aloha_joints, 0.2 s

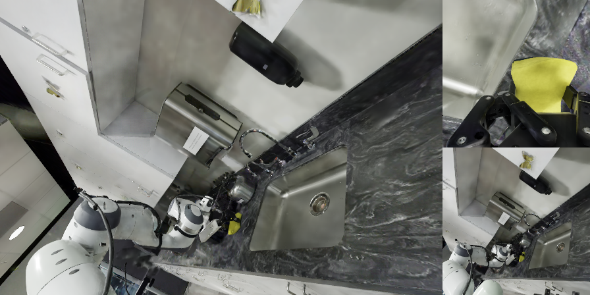R joints 58 39 -11 -105 4 161 20, 496 524 88, 27 17 -95, -43 90 4, 65. Camera 125 -447 484, 60 79 -13, 36 -41 -84
[1.017, 0.685, -0.198, -1.836, 0.067, 2.817, 0.354, 0.74]

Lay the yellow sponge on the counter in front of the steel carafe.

[1.052, 0.781, -0.199, -1.698, 0.037, 2.746, 0.354, 0.28]
